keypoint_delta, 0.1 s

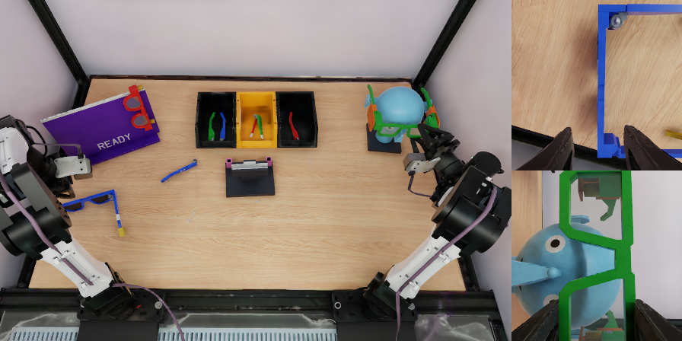R 433 786 566, -46 2 89, 0 -100 2, 48. L -466 855 434, 16 99 4, 33 -1 -94, 35. Camera 964, 1 87 50, 100 -1 0

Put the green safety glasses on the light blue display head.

R502493505512451507511540504 L500500500501500496499500504
